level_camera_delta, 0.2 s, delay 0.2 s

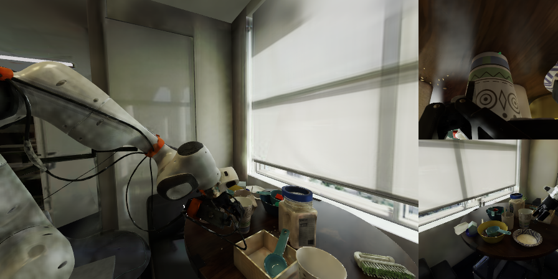R 69 328 578, 36 82 45, -78 0 62, 88. Camera 400, 0 6 100, 100 2 0

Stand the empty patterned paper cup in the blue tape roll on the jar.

R514500497500500500500
